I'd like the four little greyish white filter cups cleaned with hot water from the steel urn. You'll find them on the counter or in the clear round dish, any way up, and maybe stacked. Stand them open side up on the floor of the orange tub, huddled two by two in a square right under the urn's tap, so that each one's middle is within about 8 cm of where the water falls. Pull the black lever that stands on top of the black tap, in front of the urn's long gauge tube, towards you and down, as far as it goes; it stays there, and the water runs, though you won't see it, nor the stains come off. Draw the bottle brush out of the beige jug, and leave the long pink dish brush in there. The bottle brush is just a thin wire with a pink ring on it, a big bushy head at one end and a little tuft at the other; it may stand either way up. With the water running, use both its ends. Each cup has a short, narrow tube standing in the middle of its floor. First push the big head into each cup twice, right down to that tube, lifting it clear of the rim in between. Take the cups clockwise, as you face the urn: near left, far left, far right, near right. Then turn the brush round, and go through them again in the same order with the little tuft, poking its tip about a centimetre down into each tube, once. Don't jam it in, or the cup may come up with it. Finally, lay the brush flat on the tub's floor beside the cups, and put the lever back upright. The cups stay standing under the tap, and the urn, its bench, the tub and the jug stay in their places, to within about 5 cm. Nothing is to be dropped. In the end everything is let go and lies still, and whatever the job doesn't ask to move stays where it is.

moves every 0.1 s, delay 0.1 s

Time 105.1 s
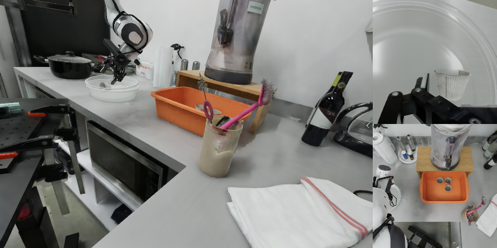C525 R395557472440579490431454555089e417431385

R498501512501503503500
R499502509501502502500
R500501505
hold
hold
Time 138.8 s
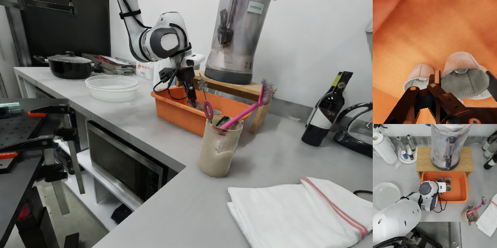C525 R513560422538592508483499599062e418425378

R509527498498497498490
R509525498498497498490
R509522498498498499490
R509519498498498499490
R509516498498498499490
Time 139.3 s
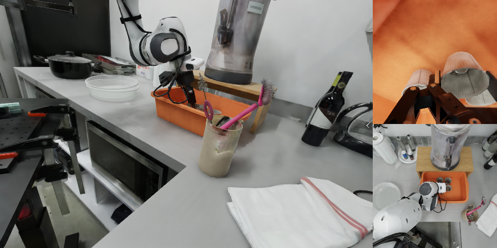C525 R513564422539592508483499599062e420427379

R508516497498498499490
R507516496498498499490
R507516496
R506512498
R505507499
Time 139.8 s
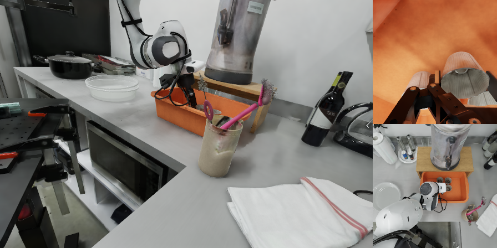C525 R514567422539592507482501598062e421429380

R503501500
hold
R498499500
R497499500
R497499500
R497499500
R497499500
R497499500
R497499500
R497499500
R497499500
R497499500
R497499499
R497499499
R497499499
R498499499
R498499499
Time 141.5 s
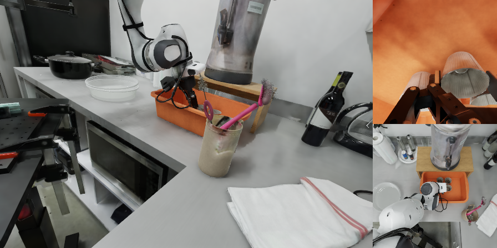C525 R516568422540591507481501598062e422431380

R498499498
R499499498
R499499498
hold
hold
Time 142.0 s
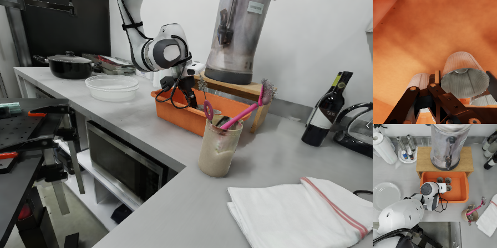C525 R515568422539592507481501598062e422431380

hold
R502499500
R502499500
R502499501500500500514
R501499501500499500514
R501499501500499500514
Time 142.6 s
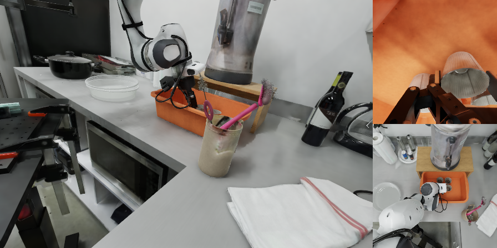C525 R515568421539592507482501598063e422431380

R501499501500499500512
hold
hold
hold
hold
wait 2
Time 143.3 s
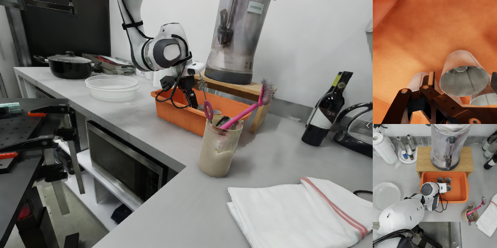C525 R515567422539592507481500598075e422431379

hold
R497487495
R493473490
R489460485500499500500
R486451480499498501500
R484438474498493504460
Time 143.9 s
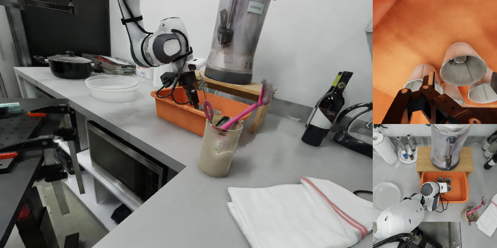C525 R515561421540591509480500598075e420426376

R484429470497489506460
R484422470497486507460
R484418470498484507460
R481418473499485506460
R479421478500486505465
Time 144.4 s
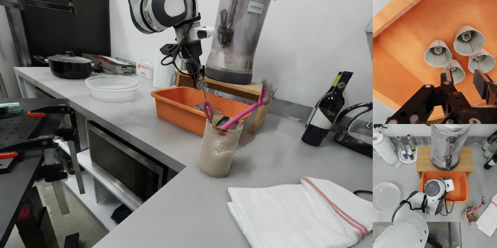C525 R514535412534594511464502593030e413408359

R476424485501488503476
R475426490502489502492
R475427492503490502500
R476427493504491502500
R483426496504490501500
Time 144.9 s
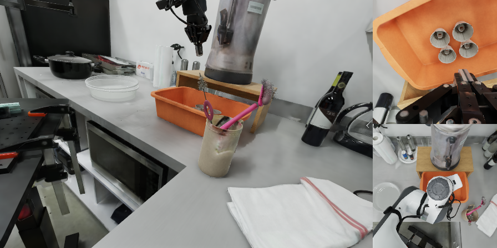C525 R509504406530594516448502585001e396396345

R489425501505488500500
R501426513507486497500
R513427524509484496500
R527433535509482494500
R536439542510481494500
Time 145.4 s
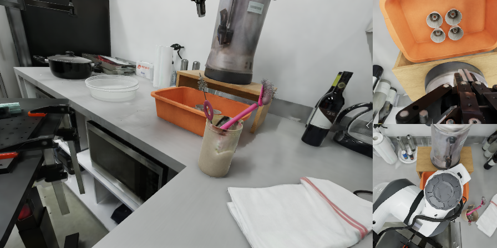C525 R506475407531591526433502574001e383392339

R540457545508486496500
R540475544507490499500
R537490542506494501500
R532498540505496502500
R528501536505498502500
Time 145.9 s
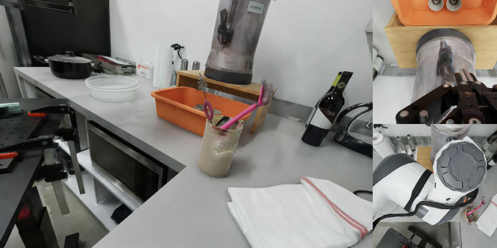C525 R516459417533587535422504562001e388393341

R523502533505499503500
R519502529504499503500
R516502525504500503500
R515502523503500503500
R514502522503501503500
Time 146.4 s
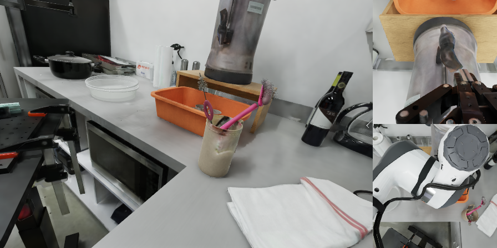C525 R521459423532587537421504561001e395395344

R513503521503501503500
R513503521503501503500
R512504519502502503500
R510504517502502503500
R509504514502502503500
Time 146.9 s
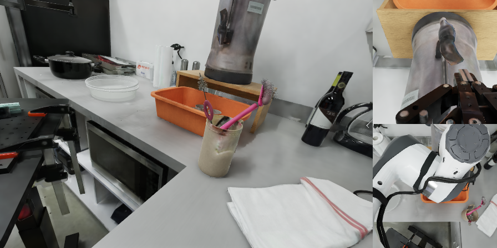C525 R523459426532587538420503560001e398396346

R508504513502502503500
R507504512502502503500
R507504511502502503500
R507504510502502502500
R506503508
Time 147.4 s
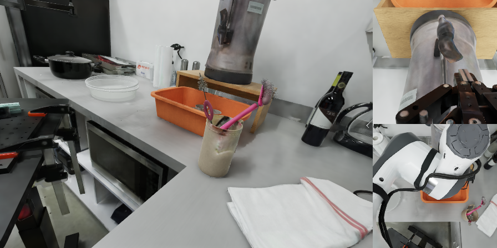C525 R524459428531587539420501560001e399397347

R504502504
hold
R499498499
R498497498
R497498499
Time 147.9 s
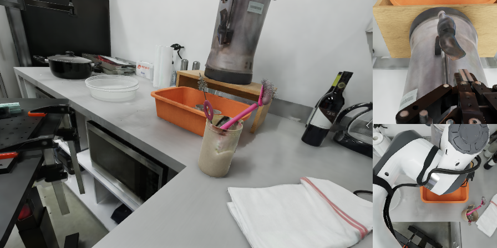C525 R526460430531587539421500561001e402398348

R496498499
R496499499
R496499499
R497499498
R497499498
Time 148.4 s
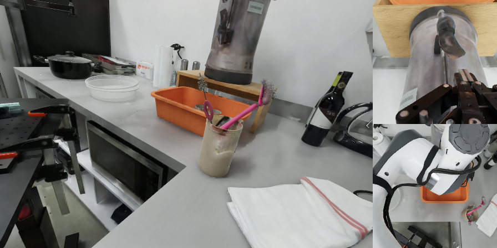C525 R526460430531587540421500561001e402398348

R497500498
R497501498
R497502498
R498502498
R498502498
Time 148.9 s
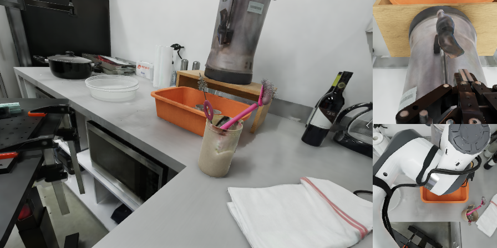C525 R526459430531587540421500561001e401398348

hold
hold
hold
hold
hold
